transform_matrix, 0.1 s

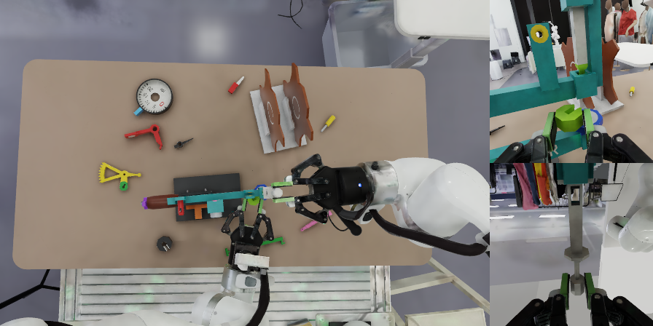R 474 -95 364, -9 99 10, -100 -9 -1, 17. L 450 -66 119, 99 -17 2, -17 -99 -1, 31. Camera 476 10 1020, 8 -6 -99, 0 -100 6
right matrix: -0.003 -0.996 -0.088 0.474 0.103 -0.088 0.991 -0.095 -0.995 -0.006 0.103 0.364; gripper: 0.017
left matrix: -0.018 -0.170 0.985 0.450 -0.005 -0.985 -0.171 -0.066 1.000 -0.008 0.017 0.119; gripper: 0.031

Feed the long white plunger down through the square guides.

right matrix: -0.003 -0.996 -0.089 0.475 0.105 -0.089 0.991 -0.095 -0.995 -0.006 0.104 0.345; gripper: 0.000
left matrix: -0.019 -0.170 0.985 0.450 -0.005 -0.985 -0.170 -0.065 1.000 -0.008 0.018 0.119; gripper: 0.000
